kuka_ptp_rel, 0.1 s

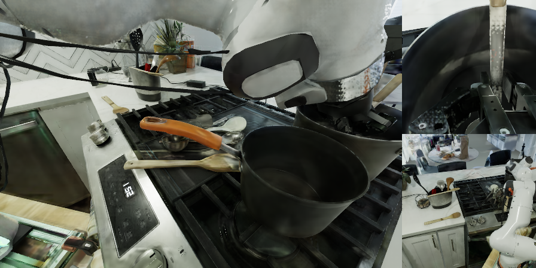R joints -74 49 3 -62 27 148 139, 316 -861 115, 44 -52 -73, -77 -64 0, 22. Camera -50 -633 311, 80 22 -55, 24 -97 -3

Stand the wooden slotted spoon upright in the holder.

PTP_REL {A1 -0.20, A2 -1.61, A3 -0.03, A4 -1.37, A5 0.07, A6 -0.34, A7 -0.06}
GRIP(22.1)
